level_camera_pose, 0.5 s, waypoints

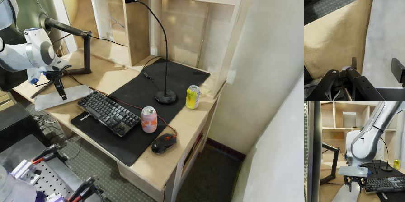R -483 571 714, 1 100 -3, -51 3 86, 60. Camera 624, -1 65 76, 100 1 0
R379643429501600497449503586060

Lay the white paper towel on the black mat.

R379653430500600500450500587060
